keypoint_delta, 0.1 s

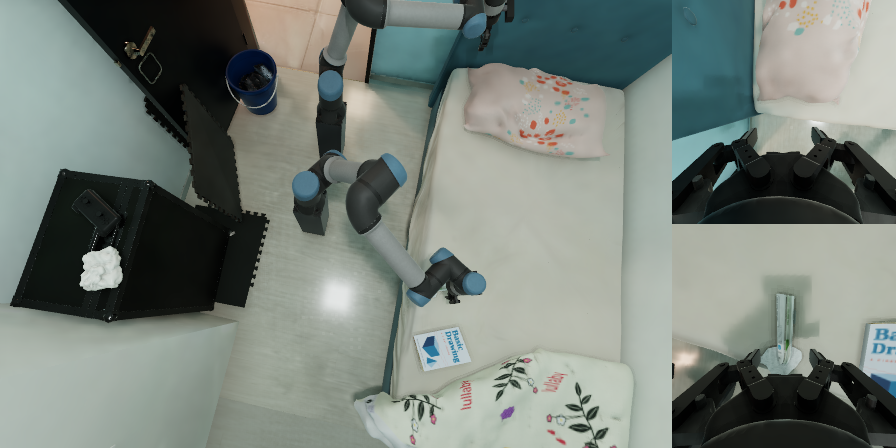R 468 1340 46, 0 100 0, 14 0 -99, 76. L 623 1098 1078, 18 98 1, -12 3 -99, 85. Camera 1881, 0 97 23, 100 0 0

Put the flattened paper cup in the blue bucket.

R515516502503499486498499515 L500500500500500496501500504
